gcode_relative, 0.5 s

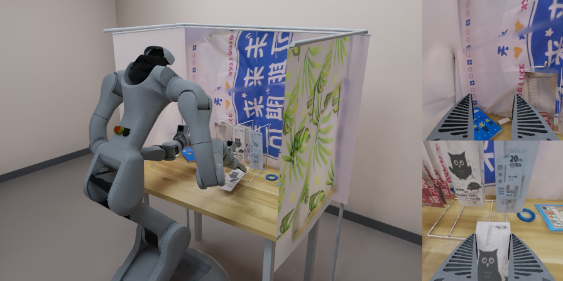R 504 -72 81, 78 11 -62, 15 -99 1, 68. L 493 234 227, 94 34 -3, 34 -94 0, 85. Camera -992 -1146 915, 72 61 -34, 65 -76 0

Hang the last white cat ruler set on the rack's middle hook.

T1 G91 G1 X-9.4 Y40.1 Z78.8 A3.8 B-23.5 C-1.3 S63.4
T2 G91 G1 X0.0 Y0.0 Z0.0 A0.0 B0.0 C0.0 S85.8
